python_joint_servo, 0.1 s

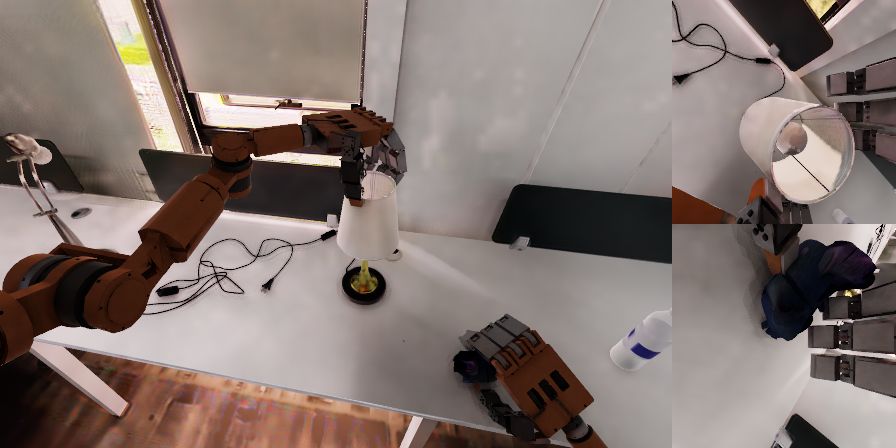R joints 92 -67 -89 -48 -21 -85 20, 425 -339 39, 43 5 -90, -87 28 -40, 46, tips -133 -48 135, -158 -113 126, -121 -131 128, -98 -157 116. L joints -152 -104 -85 32 -76 -46 -102, 680 -61 372, -22 9 -97, 94 -22 -24, 80, tips -128 41 142, -187 154 120, -156 178 123, -114 188 116. Torso joints 641. Base. Camera 85 0 786, 75 0 -66, 0 -100 0
right.servo_j([1.598, -1.169, -1.552, -0.834, -0.373, -1.480, 0.353])
right.gripper.move(0.046)
right.move_thumb(-0.133, -0.048, 0.135)
right.move_index(-0.158, -0.113, 0.126)
right.move_middle(-0.121, -0.131, 0.128)
right.move_ring(-0.098, -0.157, 0.116)
left.servo_j([-2.649, -1.819, -1.486, 0.553, -1.322, -0.808, -1.776])
left.gripper.move(0.080)
left.move_thumb(-0.128, 0.041, 0.142)
left.move_index(-0.187, 0.154, 0.120)
left.move_middle(-0.156, 0.178, 0.123)
left.move_ring(-0.114, 0.188, 0.116)
torso.move(0.641)
base.move(0.000, 0.000, 0.000)

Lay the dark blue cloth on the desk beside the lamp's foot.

right.servo_j([1.593, -1.168, -1.551, -0.845, -0.372, -1.471, 0.355])
right.gripper.move(0.045)
right.move_ring(-0.097, -0.156, 0.116)
left.gripper.move(0.079)
left.move_thumb(-0.128, 0.041, 0.143)
left.move_middle(-0.156, 0.178, 0.124)
left.move_ring(-0.114, 0.187, 0.116)
